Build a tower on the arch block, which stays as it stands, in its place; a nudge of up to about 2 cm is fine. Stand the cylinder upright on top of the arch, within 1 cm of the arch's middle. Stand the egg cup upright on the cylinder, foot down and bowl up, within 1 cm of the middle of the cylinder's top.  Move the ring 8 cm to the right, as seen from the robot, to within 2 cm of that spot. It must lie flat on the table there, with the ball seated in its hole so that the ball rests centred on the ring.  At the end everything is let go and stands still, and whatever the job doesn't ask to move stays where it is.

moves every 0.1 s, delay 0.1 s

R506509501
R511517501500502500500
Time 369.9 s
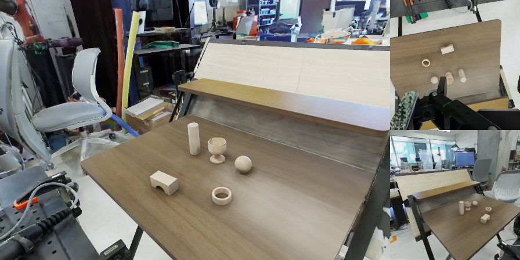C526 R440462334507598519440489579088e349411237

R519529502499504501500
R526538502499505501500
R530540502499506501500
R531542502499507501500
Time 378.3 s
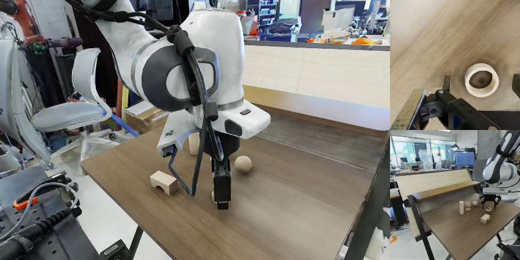C526 R506587342500600500505500600078e437438303

hold
hold
R500500499500500501460
R500500499500500501460
R500500499500500501460
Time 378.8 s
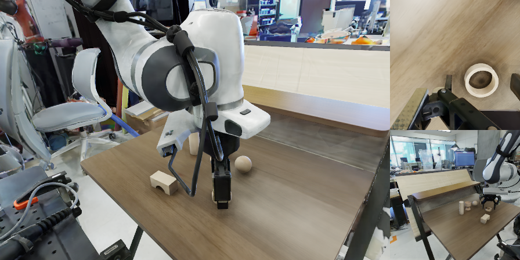C526 R506587342500600500505500600075e437438303

R500500499500500501460
R500500499500500501460
R500500499500500501460
R499491499500500501460
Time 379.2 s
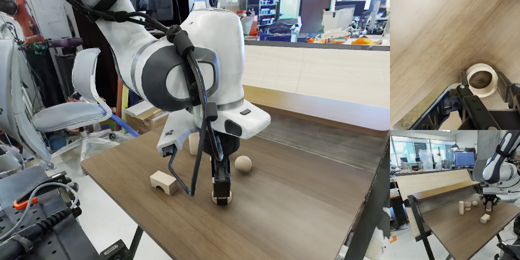C526 R506587342500600500505500600040e437438303

R500483499500500500460
R506477492500500500460
R511472485
R520476473
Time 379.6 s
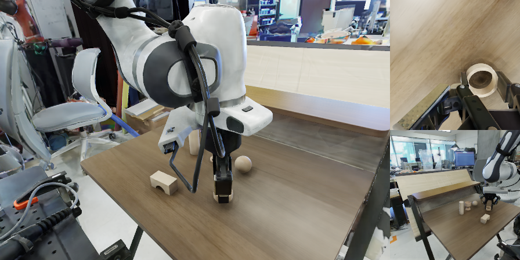C526 R508585342500600500506500600040e437437302

R524482467
R523488468
R519496473
R515502480
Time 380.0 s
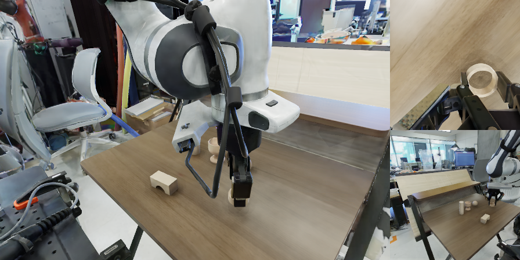C526 R515581334500600500507500600040e438436297

R511505486
R510508490
R507510493
R506511496
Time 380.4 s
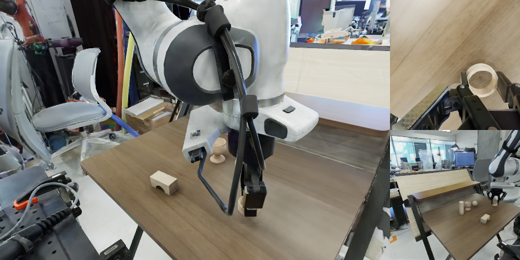C526 R518582329500600500507500600040e440437295

R505511497
R505510498
R505510498
R505509498
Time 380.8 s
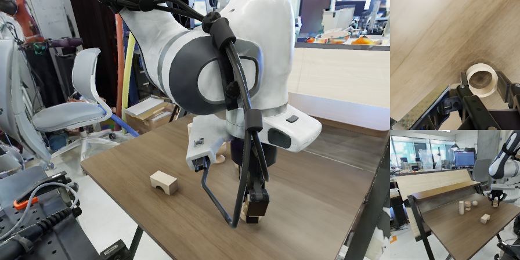C526 R519585328499600500507500600040e441439295

R505506499
R505504500
R505502500
R504501500
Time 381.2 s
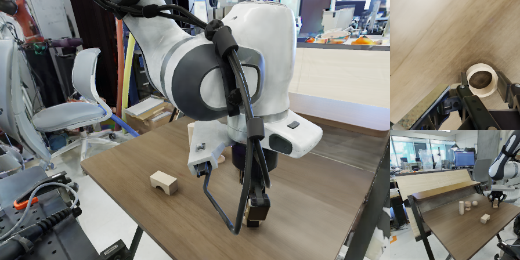C526 R519587327499600499507501600040e442440296

R504501500
R504501500
R504501500
R503501499
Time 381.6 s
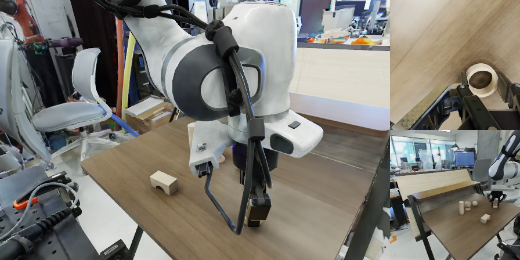C526 R519587328499600500506501600040e442440296

R502501499
hold
hold
hold
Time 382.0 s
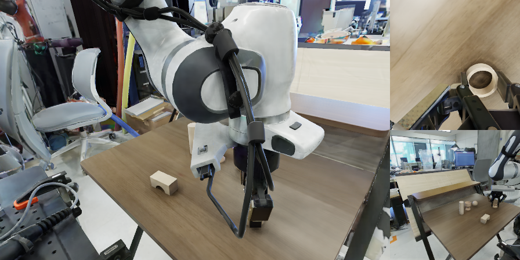C526 R520587328500600500505500600040e443441296

hold
R499499500500500500536
R499500500500500500536
R499500500500500500536
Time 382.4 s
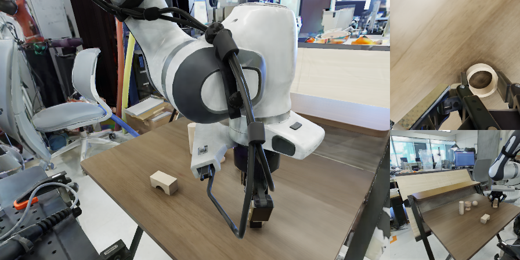C526 R520587327500600500505500600045e443441296

R499500500500500500527
R499491500500500500518
R499482500500500500508
R500471509
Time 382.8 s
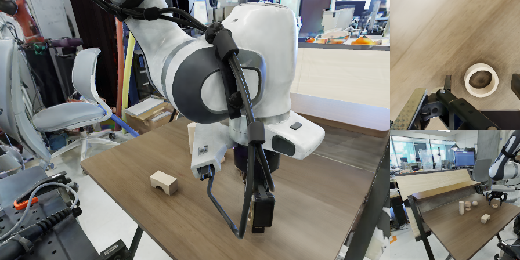C526 R520587327500600500505500600076e443441296

R499462517
R497462529
R495466538
R494473539498501502500
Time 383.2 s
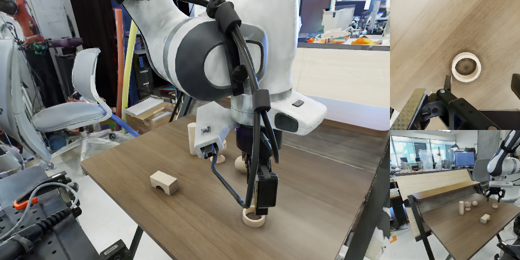C526 R522579333502600501504499600076e440438296

R495480541498502502500
R496485541498502502500
R499488540498503502500
R501493538498503502500
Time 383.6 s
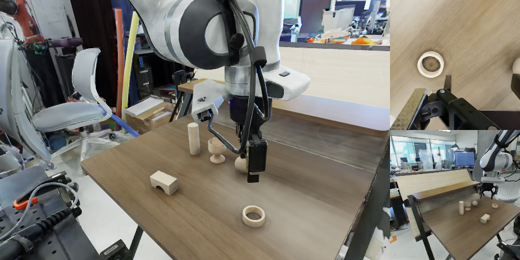C526 R521574345501600502503498600076e438437300

R502498534498503502500
R503502529497503502500
R503503524497503501500
R503503519497503501500
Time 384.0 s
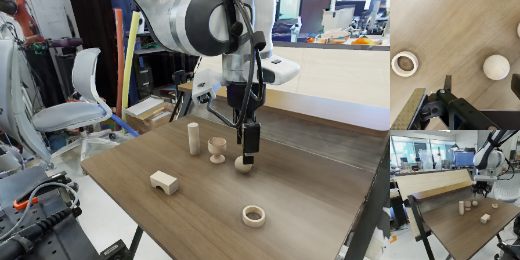C526 R521571357501600502503498600076e437440304

R502502512497502501500
R502503508497502501500
R502504506497502501500
R501504506497503501500
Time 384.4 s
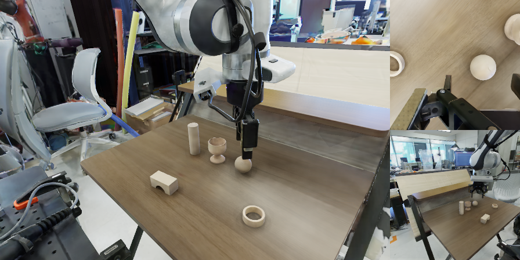C526 R522572362501600502503498600076e437442306

R500505507497503501500
R500505508497503501500
R500505506497502501500
R500503503497502501500
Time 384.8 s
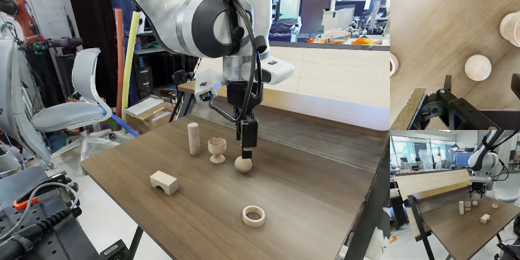C526 R522573364501600502503498600076e438444308

R500502501497502501500
R500501499497503501500
R499500498497503501500
R499500498497503501500
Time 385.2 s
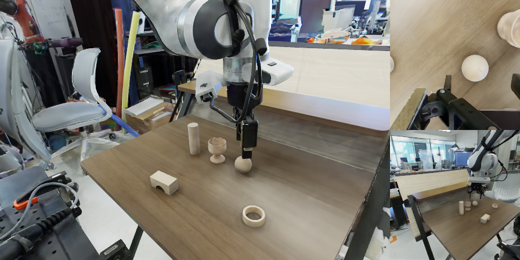C526 R522574366500600502503498600076e438446308

hold
hold
hold
hold
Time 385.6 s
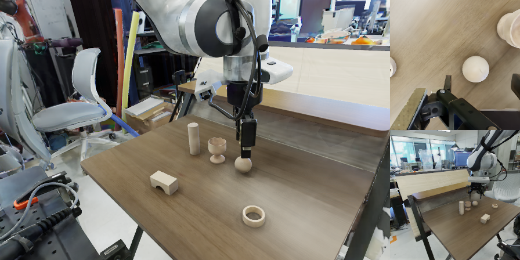C526 R522574365499600500505500600076e438446309

hold
hold
hold
hold
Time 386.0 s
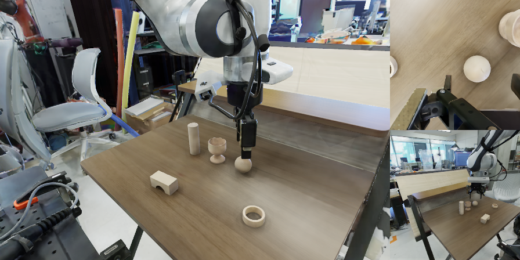C526 R522574365500600499505501600076e438447309

hold
R499506500
R499512500
R500518500
R501521501
R502520502
R504517503
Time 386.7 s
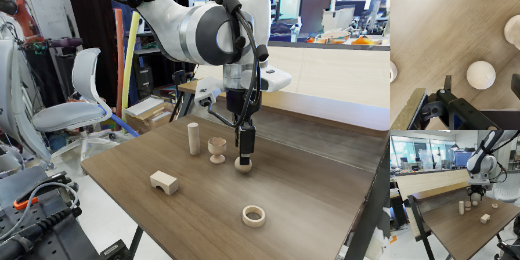C526 R521578364498600498505502600076e439448309

R504512504
R505510504
R504509504
R504510504
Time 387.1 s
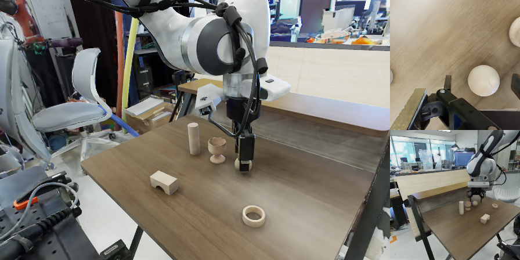C526 R521582364498600498505502600076e440451310

R504511504
R504509504
R504507504
R504504504
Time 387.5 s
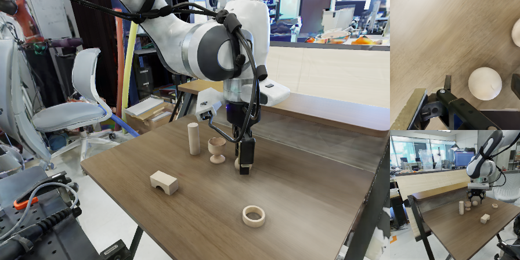C526 R521585364498600498505502600076e440453311

R503502503
R503501503
R503501503
R502501502
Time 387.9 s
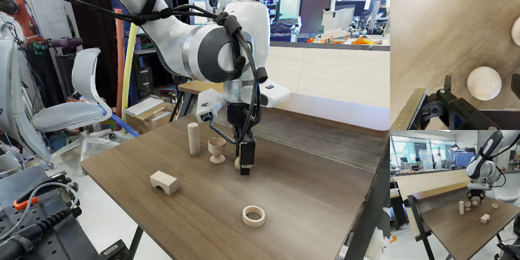C526 R522585365499600498505502600076e441453311

R500501501
hold
hold
hold
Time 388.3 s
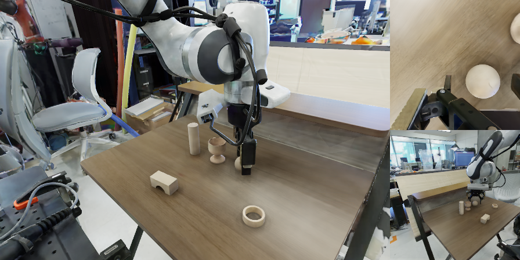C526 R523585365500600499505501600076e441454311

hold
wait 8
R499499501501500500460
R499499500501499500460
R499499500501499500460
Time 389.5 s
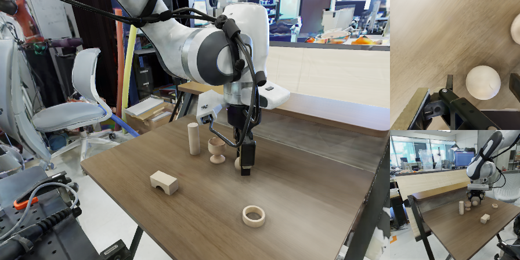C526 R522586365500600499506500600067e441454311

R499498500500499501460
R500498499500499501460
R500498499500499501460
R500489499500499501460
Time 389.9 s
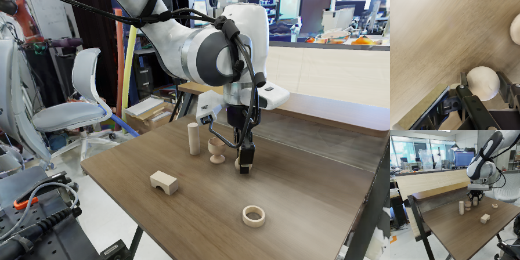C526 R522586365500600500505500600041e441453311

R499480498500500501460
R498475484500500501460
R496474470
R495480467
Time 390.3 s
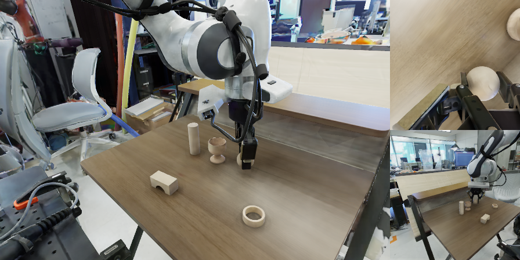C526 R523582364501600501505499600041e440451309

R495485460
R494489457
R494491454
R495493462
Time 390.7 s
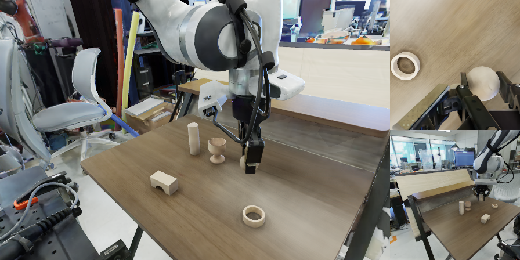C526 R523577353499600500505500600041e440444304

R496494462
R497495465
R498496467
R499497470
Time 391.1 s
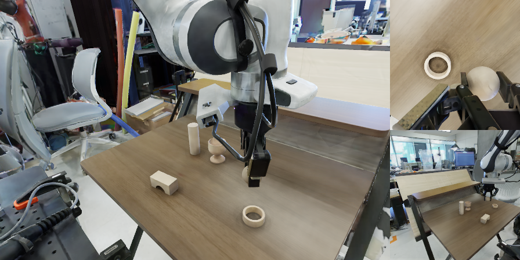C526 R522576341498600500505500600041e439439299

R500497475
R500497484
R501498488
R502500491
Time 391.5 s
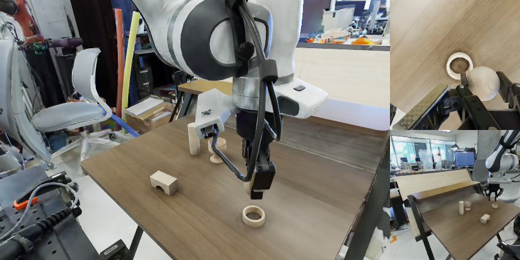C526 R521576333498600500505500600041e439436296

R503502491
R503503490
R504503490
R504503490
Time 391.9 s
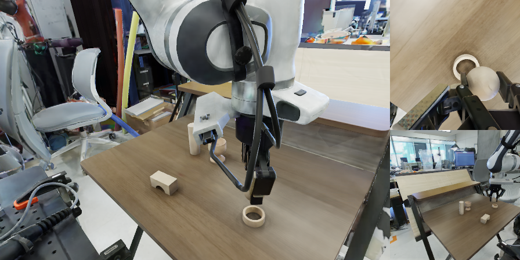C526 R521577331498600500505500600041e439436295

R505502492
R505500495
R505499497
R505499499
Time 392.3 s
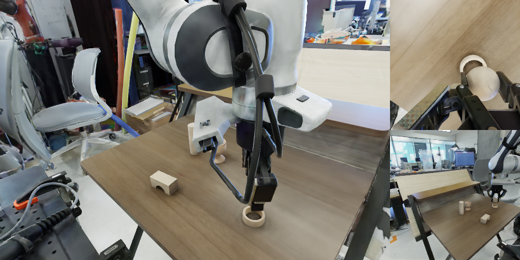C526 R520578329498600500505500600041e440436294

R505499500
R505498500
R505498499
R504499499
R504499499
R503499499
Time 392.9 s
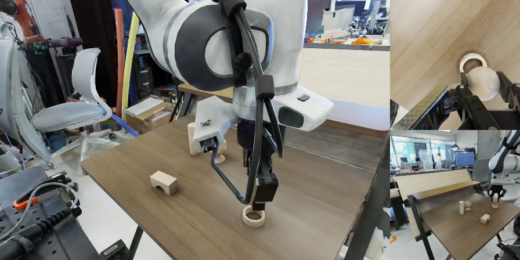C526 R521578329499600501505499600041e440436294

R502500499
hold
hold
hold
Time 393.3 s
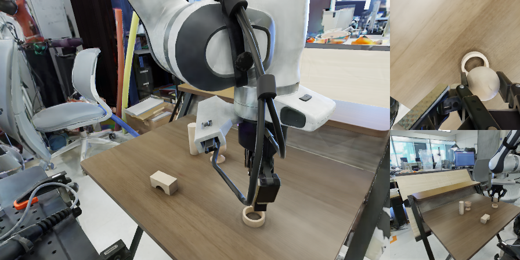C526 R522578328499600501505499600041e440435294

hold
hold
hold
hold
hold
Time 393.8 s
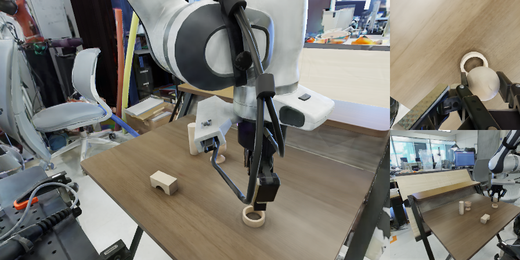C526 R521578328499600500505500600041e439436295

hold
R499505500
R498508499
R497511499
R497511499
R497513498
R496514498
R496515498
R495515498
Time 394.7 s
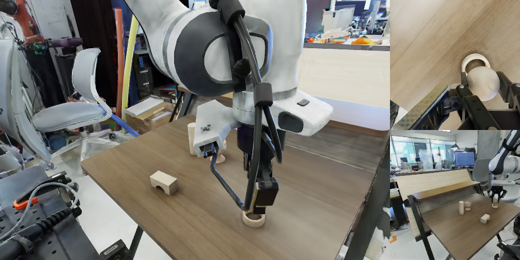C526 R521580328499600500505500600041e440436295

R496512498
R497510499
R498507499
R498506500
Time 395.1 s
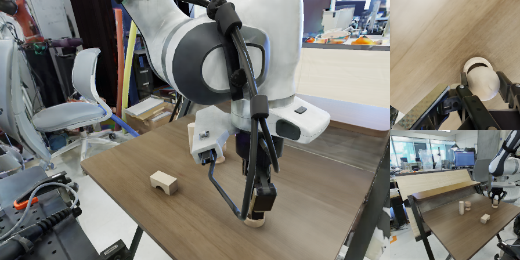C526 R520582327499600500505500600041e441437295

R498505500
R498505500
R498505500
R498504500
R499503500
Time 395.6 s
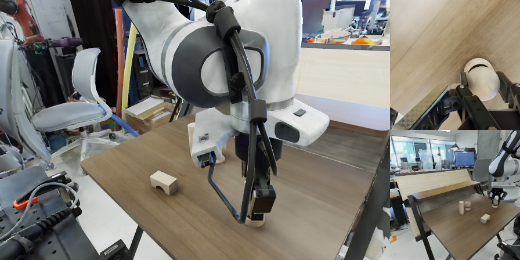C526 R520583327500600500505500600041e441438295

hold
hold
hold
hold
R500499501500500500535
